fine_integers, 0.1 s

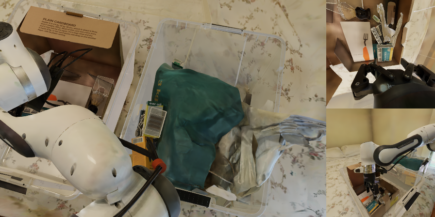R 461 612 74, -21 13 -97, -98 3 22, 88. Camera 267 132 958, 32 8 -94, 25 -97 0
46145,61164,7361,21097,-22105,-3706,8786

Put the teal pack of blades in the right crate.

46780,61814,6692,21370,-22039,-3634,8780
